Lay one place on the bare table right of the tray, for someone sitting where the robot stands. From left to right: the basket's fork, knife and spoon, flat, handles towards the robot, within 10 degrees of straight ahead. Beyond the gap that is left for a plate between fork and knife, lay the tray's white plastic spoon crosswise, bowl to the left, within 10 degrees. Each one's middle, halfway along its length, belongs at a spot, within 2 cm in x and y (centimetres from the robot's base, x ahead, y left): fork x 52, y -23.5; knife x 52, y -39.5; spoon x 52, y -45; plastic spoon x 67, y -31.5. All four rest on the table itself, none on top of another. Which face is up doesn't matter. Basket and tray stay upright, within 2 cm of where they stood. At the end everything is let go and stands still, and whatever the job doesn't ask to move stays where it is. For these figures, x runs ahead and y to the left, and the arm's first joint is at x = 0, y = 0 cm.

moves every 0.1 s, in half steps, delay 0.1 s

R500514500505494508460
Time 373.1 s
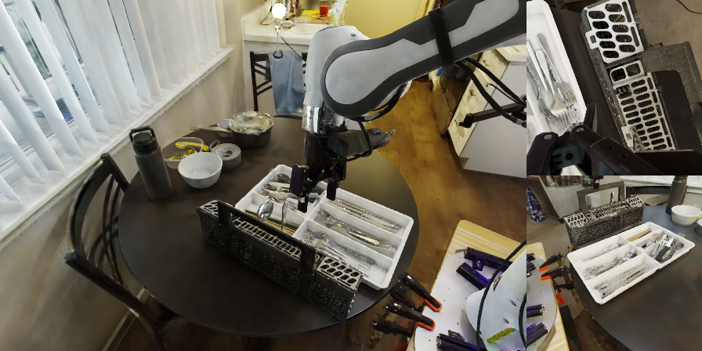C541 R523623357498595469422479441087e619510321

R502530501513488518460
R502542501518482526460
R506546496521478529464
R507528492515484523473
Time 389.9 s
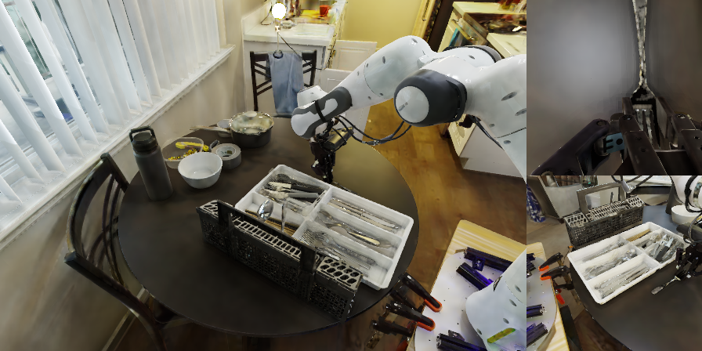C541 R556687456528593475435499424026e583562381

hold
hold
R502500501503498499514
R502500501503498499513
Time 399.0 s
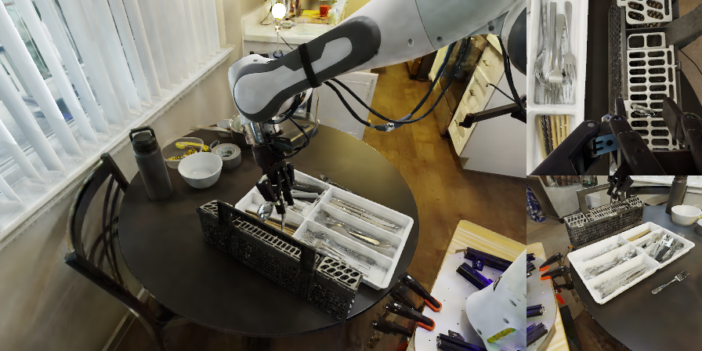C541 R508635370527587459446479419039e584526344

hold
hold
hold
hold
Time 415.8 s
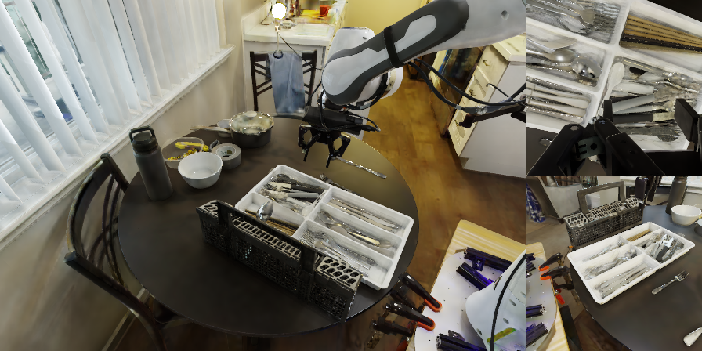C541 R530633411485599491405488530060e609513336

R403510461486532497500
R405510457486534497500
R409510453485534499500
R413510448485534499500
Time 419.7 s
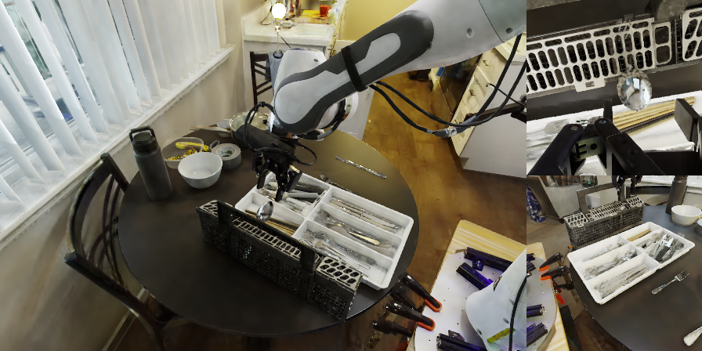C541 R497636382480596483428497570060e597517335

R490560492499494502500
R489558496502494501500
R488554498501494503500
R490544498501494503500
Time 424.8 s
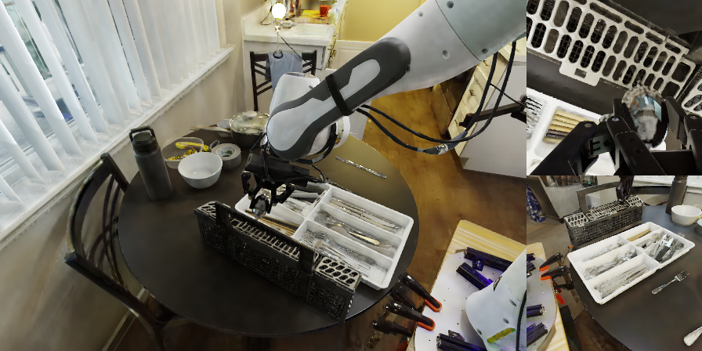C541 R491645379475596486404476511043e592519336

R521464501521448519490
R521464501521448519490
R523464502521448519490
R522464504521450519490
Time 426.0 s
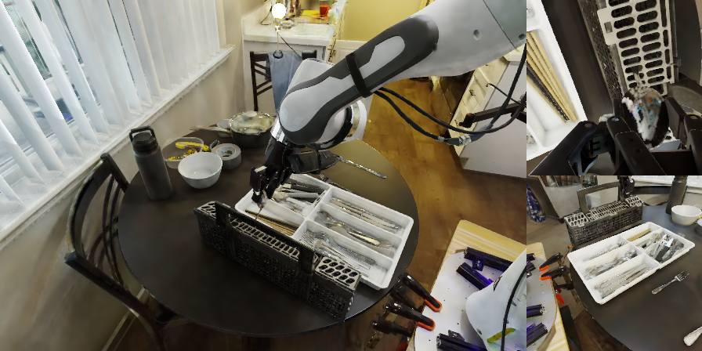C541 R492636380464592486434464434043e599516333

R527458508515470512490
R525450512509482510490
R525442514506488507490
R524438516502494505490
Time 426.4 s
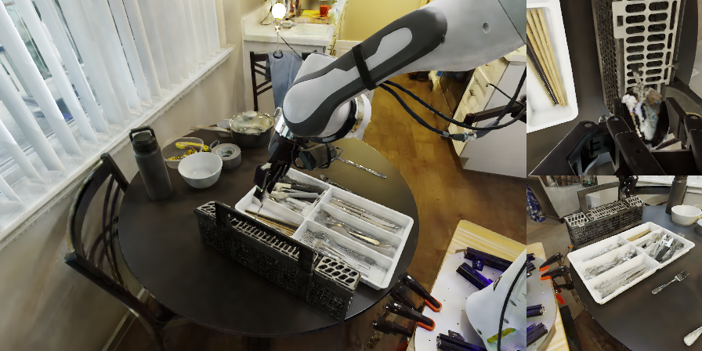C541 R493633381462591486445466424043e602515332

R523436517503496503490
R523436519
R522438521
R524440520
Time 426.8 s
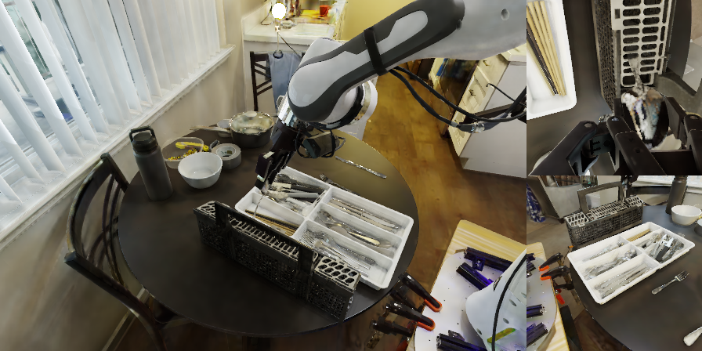C541 R494626383460591487447465422043e605513331

R527442519
R527442519
R528440517
R525452514
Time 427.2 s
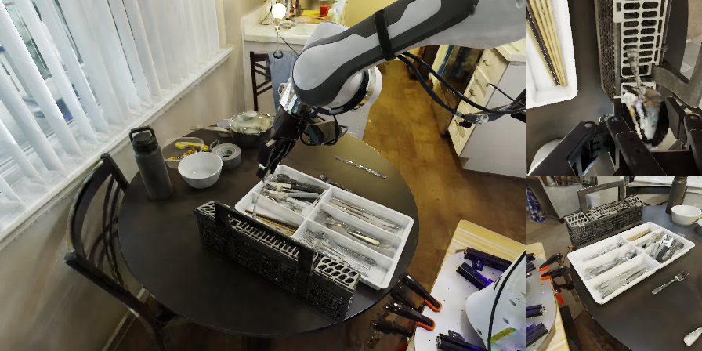C541 R495619385460591487448466422043e608513329

R524466509
R521480506
R521488506
R519488505
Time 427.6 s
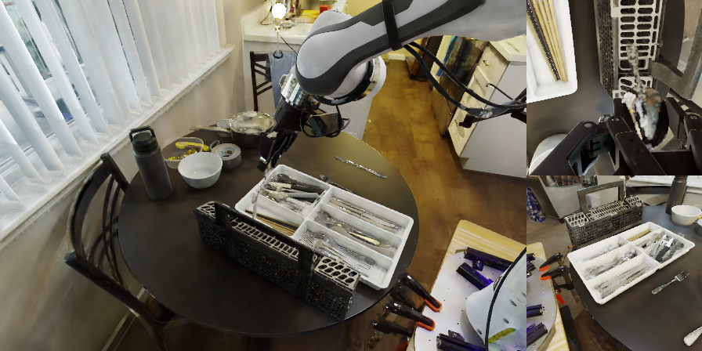C541 R495616386460591486449465422043e609512328

R519488505
R518488505
R515490501
R509494499
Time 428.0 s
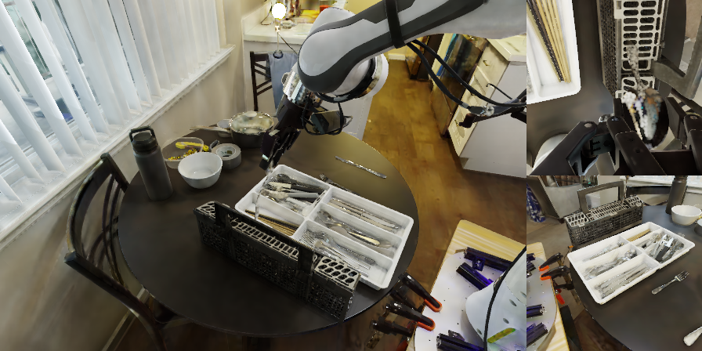C541 R497615387461591487448466422043e610512328

R506500496
R504504495
R501506496
R499504497
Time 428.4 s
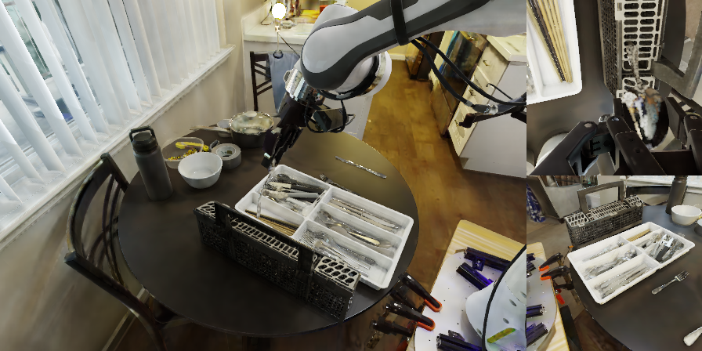C541 R498614387461591487448466422043e611512327

hold
hold
hold
hold
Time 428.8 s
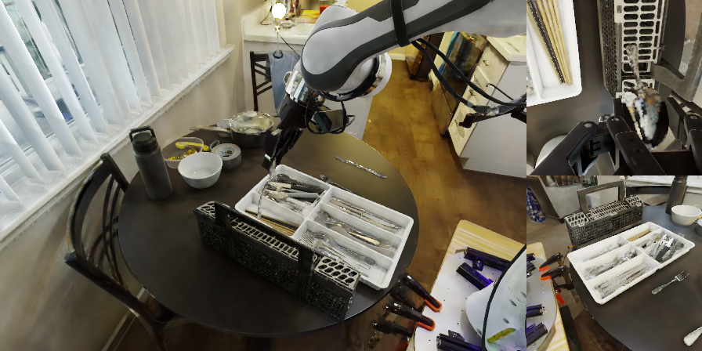C541 R498614386461591486448466422043e611511327

R499500504
R499500504
R499500504
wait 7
R514498525499500497490
R531494548498500493490
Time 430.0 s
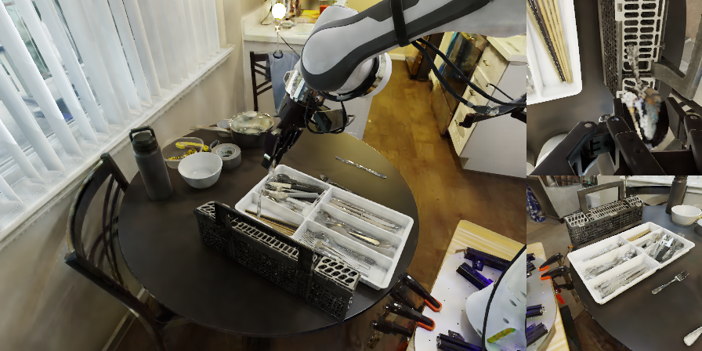C541 R498614387461591487447466422043e611511327

R547490569499498491490
R556488579498498489490
R561492577496496488490
R562498573494494487490
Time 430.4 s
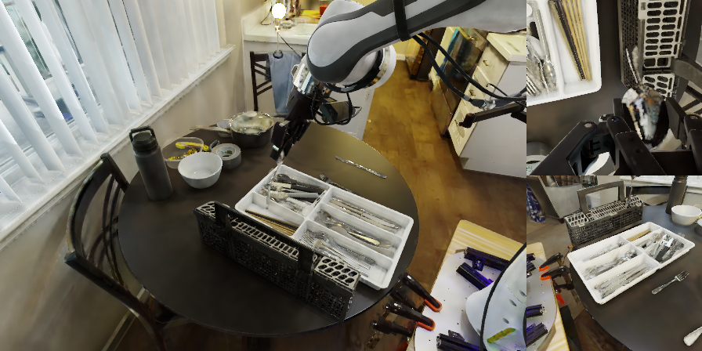C541 R505613396464593489444469423043e612511329

R565508565494492487490
R568516562494492487490
R570522559495492485490
R572526557495492485490
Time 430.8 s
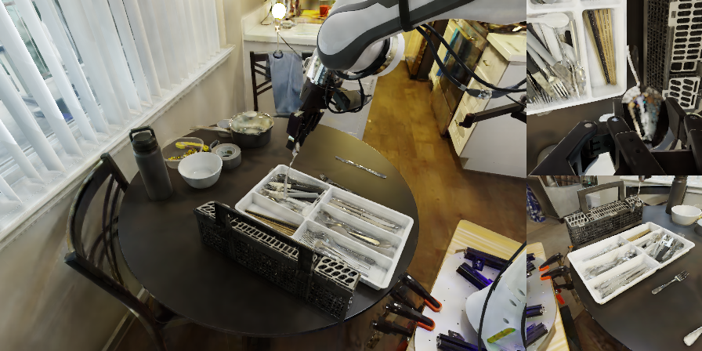C541 R515614406469594489442472423043e613512330

R573526556495492485490
R575526556494492487490
R575526556494492487490
R577526557494492487490
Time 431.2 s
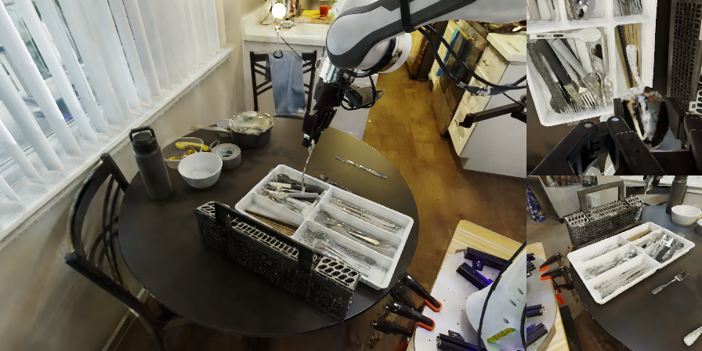C541 R527617414475596489440476423043e613512333

R577526557494492487490
R577526557494492487490
R576524559494492487490
R576524559494492487490
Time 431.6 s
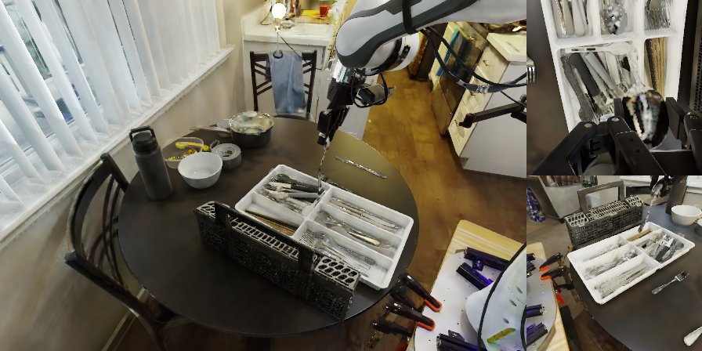C541 R539621422480597489439479424043e613512335

R576524559494492487490
R576526559494492487490
R578526560494492487490
R578526560492492486490
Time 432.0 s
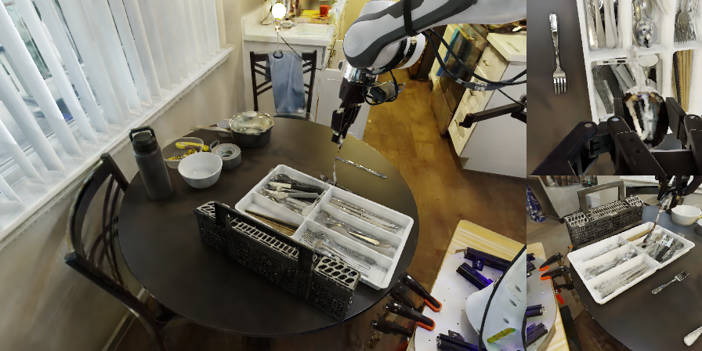C541 R551624430486598489438482423043e613513339

R578526560493492485490
R580526560493492485490
R579526562492494486490
R579526562492494486490
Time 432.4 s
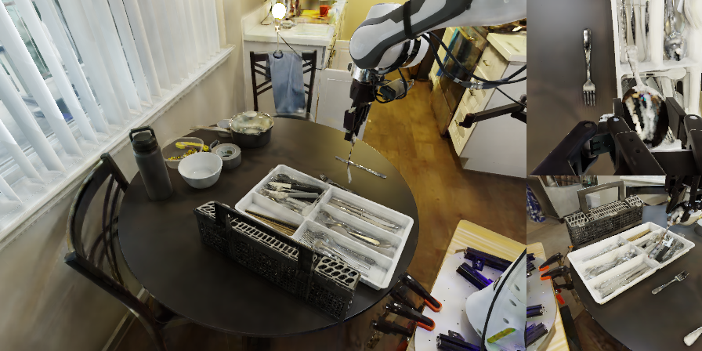C541 R563627437492599489437486423043e612515343

R579526562494494487490
R579526562494492487490
R580526560492492486490
R582526561493492485490
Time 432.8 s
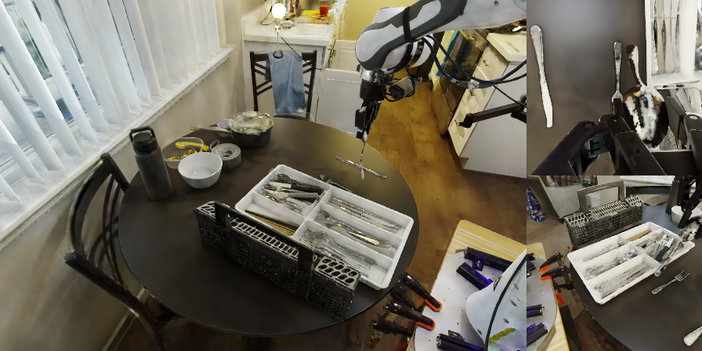C541 R575631446497599489437489423043e612517349

R582526561493494485490
R581526563493494485490
R582526561492494486490
R583526564492494486490
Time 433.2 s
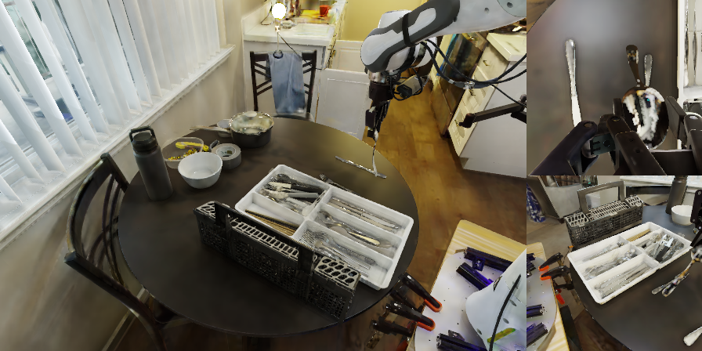C541 R587634453503599488436493424043e611520354

R583526564492494486490
R583526564493494485490
R583526564493492485490
R584526562493492485490
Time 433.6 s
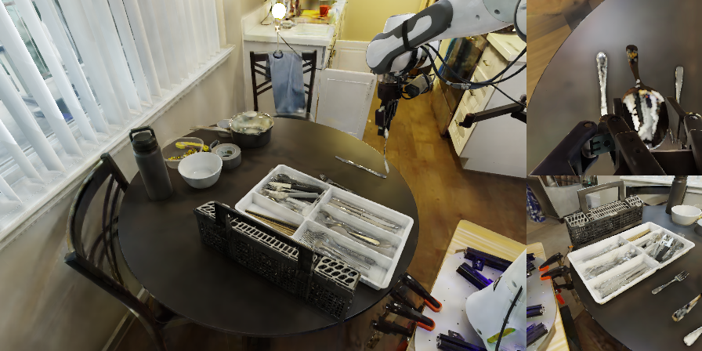C541 R599638461509599488435497424043e611523361

R581528563492494486490
R581528563492494486490
R566542562492494488490
R552554560492494488490
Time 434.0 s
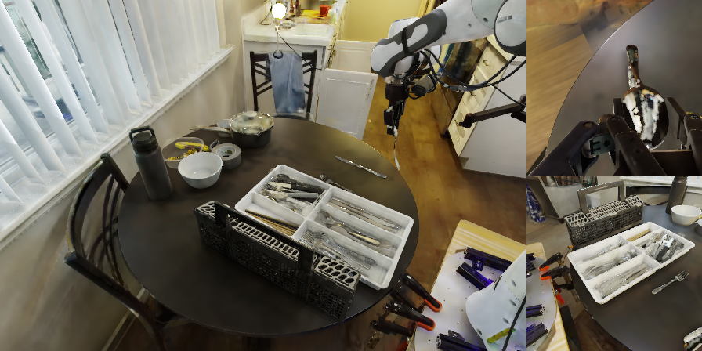C541 R611641469514598488435500424043e610528367

R526564557493494491490
R504570557492494493490
R478562558493492495490
R459552562494494498490
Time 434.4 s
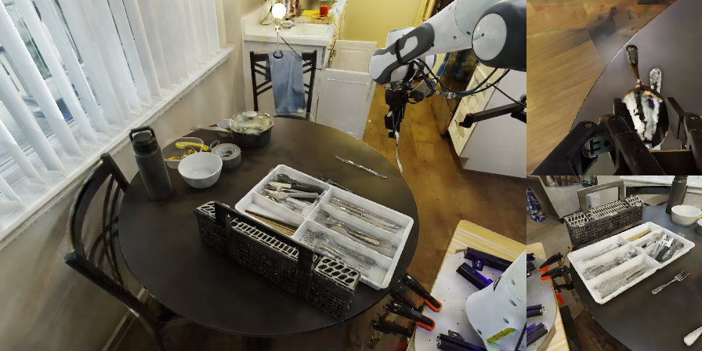C541 R615649476517598487436501423043e609535375

R445544560496494500490
R439540558
R435546559497498503490
R430556559498500506490
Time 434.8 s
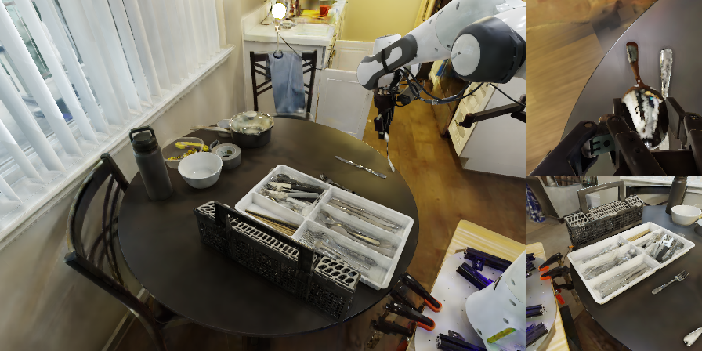C541 R609655483519597488438502421043e606543381

R429572558500502506490
R429582557499502508490
R434592556499502508490
R437596553499502508490
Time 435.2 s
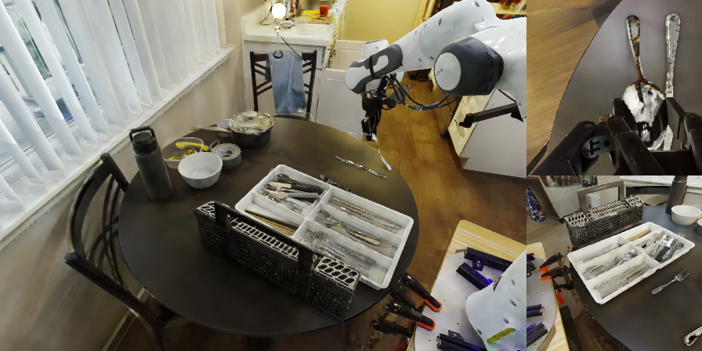C541 R600662490516598490438502421043e604552386

R445598548500502506490
R455594541500500506490
R462584533500500506490
R471562525500500506490
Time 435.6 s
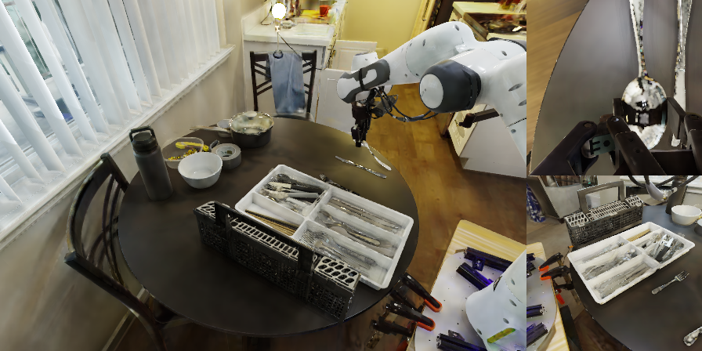C541 R594673495514598490438501422043e603563391

R477554521502500505490
R480546520502500505490
R480544518502500505490
R481544516
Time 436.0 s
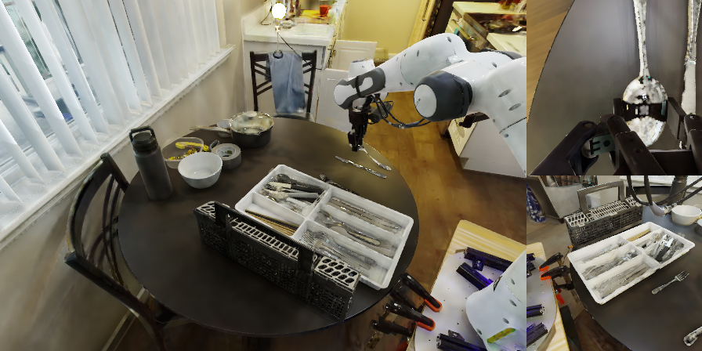C541 R592679496513599490438501422043e602568393

R482542514
R482542514
R480542514502500505490
R480540514502500505490
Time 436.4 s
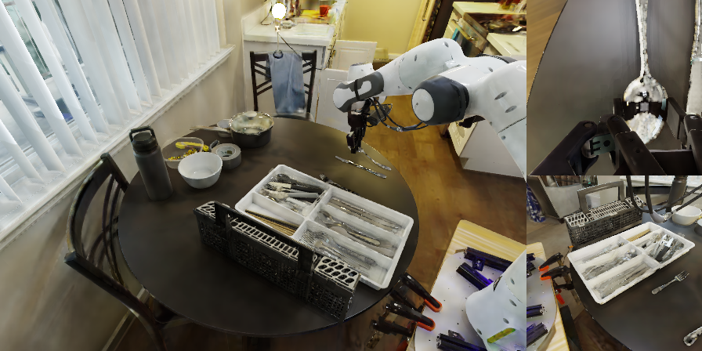C541 R592682497513599490438501422043e603571394

R482536513
R483528511
R484524509
R484520509
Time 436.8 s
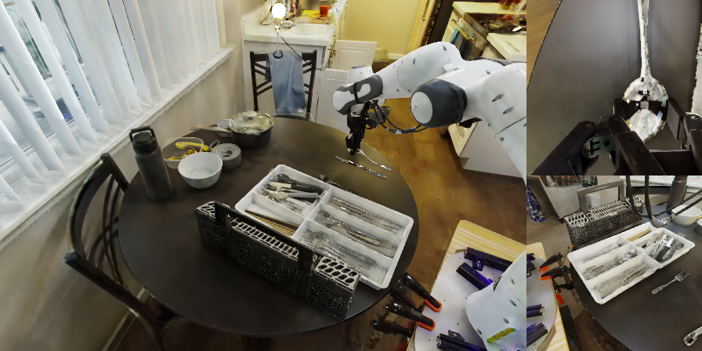C541 R592684498512599491437501422043e603572394

R484520509
R484520509
R486520508
R490516505
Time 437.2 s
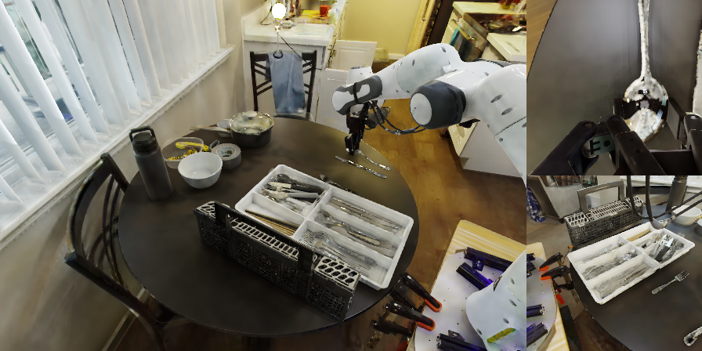C541 R590685498511599491437500422043e603574394

R495510502
R497504501
hold
R501496498
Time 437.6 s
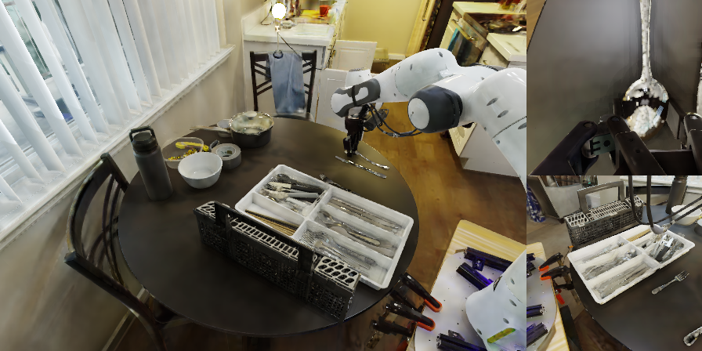C541 R589687499510599491437500422043e602576395

R501494498
R503496497
R503496497
R503496497
R503496497
R503496497
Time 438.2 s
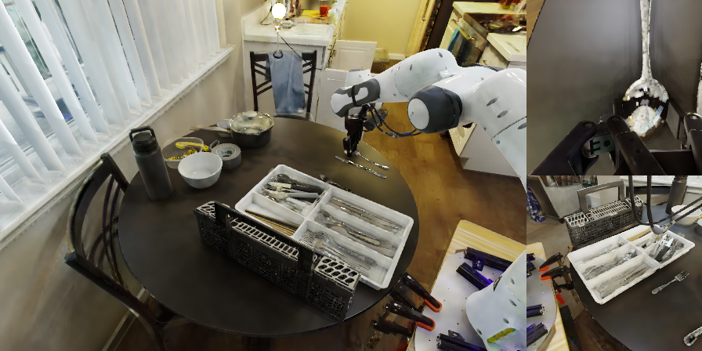C541 R589687499510599492437500422043e602576395

R503496497
R503496497500500500514
R503496497500500500513
R503496497500500500513
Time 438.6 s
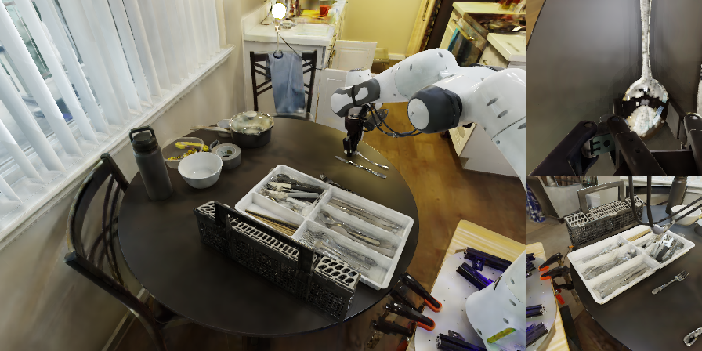C541 R589687499510599492438500422046e602576395

R503496497500500500506
R503496497
R503496497
R501496496
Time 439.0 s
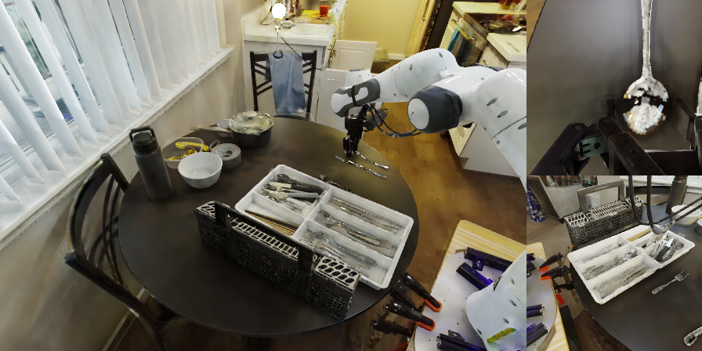C541 R589687499510599492438500422055e602576395

R501496496
hold
hold
hold
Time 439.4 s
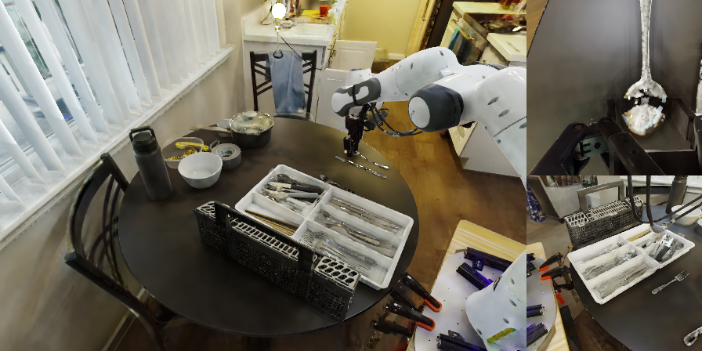C541 R590686499510599492438500422055e603575395

R498472499496490499500
R498444499493478497500
R494422493491470495500
R493410485488464493500
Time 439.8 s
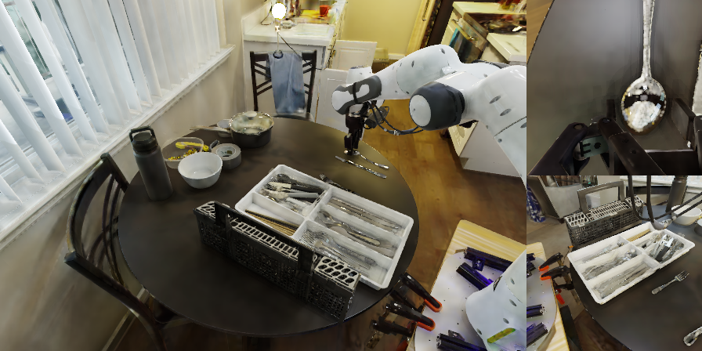C541 R589683499510599492442499418055e602573394

R482422468486462491461
R474440451485462490461
R464466431485462490464
R457480415485462490474
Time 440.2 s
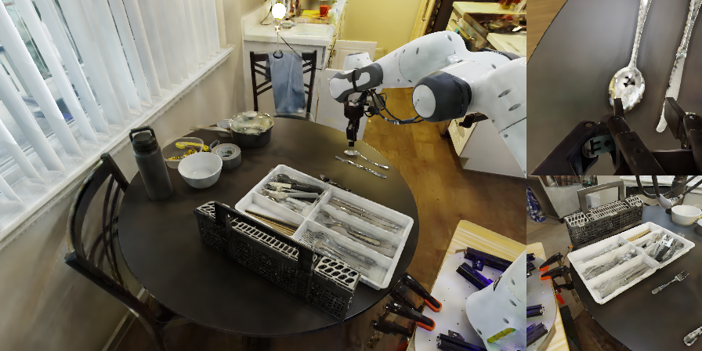C541 R586672497513599490458496409037e601567392

R454488408485462490484
R453486405486462491493
R454484408488462491500
R455482410490462492500
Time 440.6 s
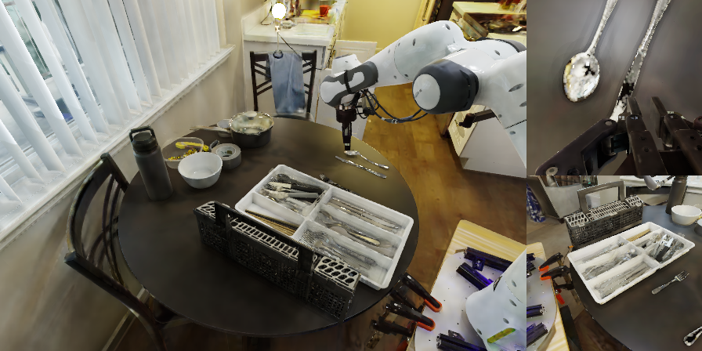C541 R578671484519597486476490403016e596560387

R455482415490462492500
R455484416492462493500
R454484418492460493500
R453486420492460493500
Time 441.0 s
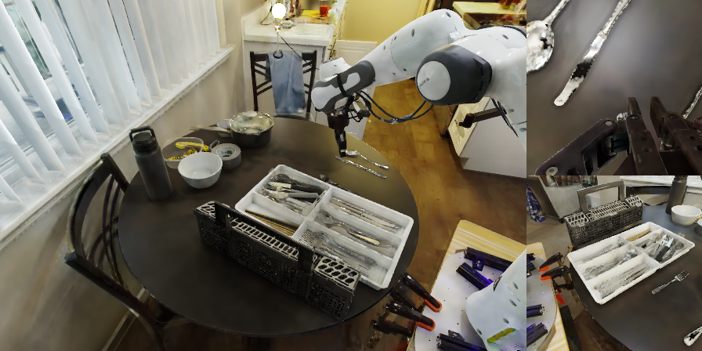C541 R570670471524596484494485401016e592552382

R454484423492460493500
R454484425493462495500
R453484427493462495500
R455484427494462493500
